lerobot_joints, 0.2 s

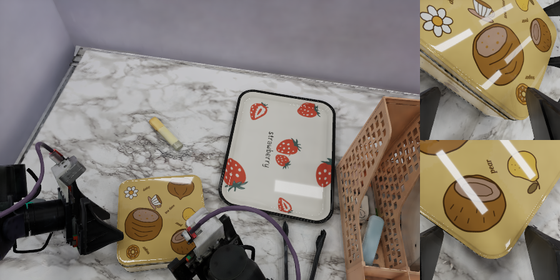R joints 60 96 37 31 7 2, 220 55 57, 52 70 -48, 81 -59 1, 84. L joints 18 68 27 -20 61 20, 233 234 89, 50 -76 -43, -52 -65 55, 84. Camera 49 -7 752, 53 10 -84, 19 -98 0
{"right_j1.pos": 60.4, "right_j2.pos": 96.4, "right_j3.pos": 36.9, "right_j4.pos": 31.0, "right_j5.pos": 6.8, "right_j6.pos": 2.2, "right_grip.pos": 99, "left_j1.pos": 18.0, "left_j2.pos": 67.9, "left_j3.pos": 27.4, "left_j4.pos": -19.5, "left_j5.pos": 61.3, "left_j6.pos": 19.5, "left_grip.pos": 99}

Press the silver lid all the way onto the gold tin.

{"right_j1.pos": 61.1, "right_j2.pos": 99.5, "right_j3.pos": 35.3, "right_j4.pos": 35.3, "right_j5.pos": 9.8, "right_j6.pos": 4.4, "right_grip.pos": 99, "left_j1.pos": 18.3, "left_j2.pos": 71.1, "left_j3.pos": 24.7, "left_j4.pos": -13.6, "left_j5.pos": 61.1, "left_j6.pos": 19.8, "left_grip.pos": 99}
